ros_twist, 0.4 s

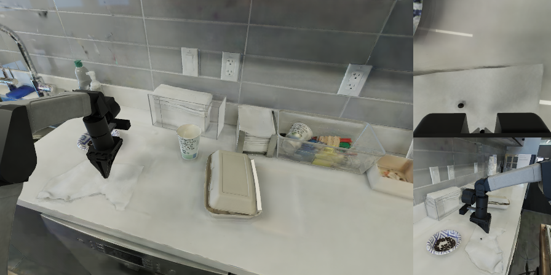R 398 75 39, 3 1 -100, 17 -99 0, 5. Camera 53 -374 564, 75 24 -62, 32 -95 2

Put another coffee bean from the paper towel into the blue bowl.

twist: {linear: {x: -0.001, y: 0.000, z: 0.026}, angular: {x: 0.00, y: 0.00, z: 0.00}}
gripper: {position: 0.000}
